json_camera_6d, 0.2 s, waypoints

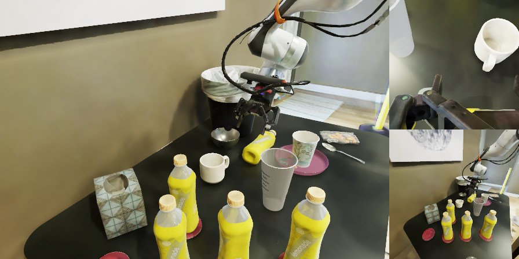R 186 6 848, -38 92 -6, -79 -29 53, 88. Camera 564, -5 -89 -46
{"arm": {"position": [0.186, 0.006, 0.848], "rotation": [-0.477, -0.248, -0.843, -0.794, -0.288, 0.535], "gripper": 0.088}}

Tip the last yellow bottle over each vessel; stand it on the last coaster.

{"arm": {"position": [0.219, -0.004, 0.872], "rotation": [-0.453, -0.196, -0.869, -0.806, -0.326, 0.494], "gripper": 0.088}}
